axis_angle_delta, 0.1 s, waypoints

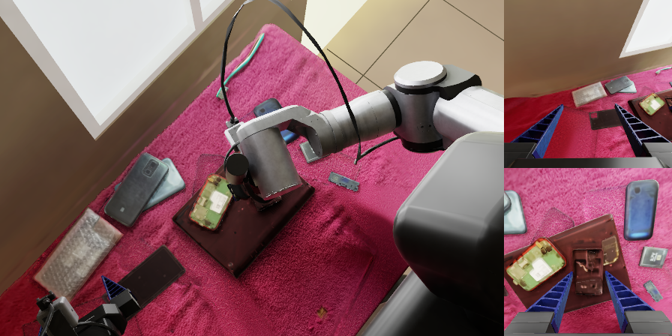R 377 -57 45, 18 -8 -98, -34 -94 1, 63. L 443 322 229, 79 -22 -57, -26 -96 0, 103. Camera 169 193 1183, 20 -22 -95, -76 -65 -1

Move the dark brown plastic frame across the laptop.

right position: -0.1 0.0 0.0; rotation: 0.35 -0.23 -0.91 0.6; gripper: 5.5
